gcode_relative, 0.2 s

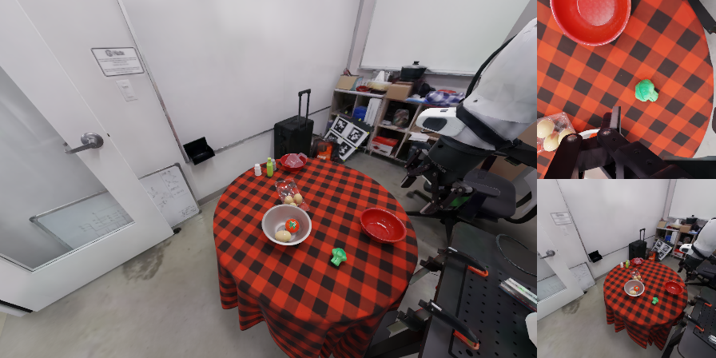R 347 -14 323, 11 2 -99, -70 71 -6, 79. Camera 364 440 643, 59 -51 -63, -68 -73 -5

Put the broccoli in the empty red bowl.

G91 G1 X7.8 Y7.1 Z-21.3 A-0.7 B0.0 C5.0 S79.1
